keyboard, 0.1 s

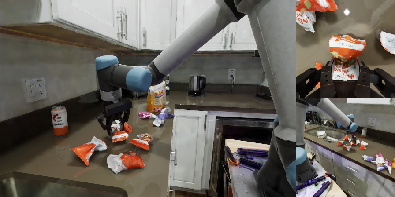R -132 272 621, 2 96 27, -83 17 -53, 41. Camera 321, 0 21 98, 100 -1 0

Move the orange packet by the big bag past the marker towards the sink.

> x40
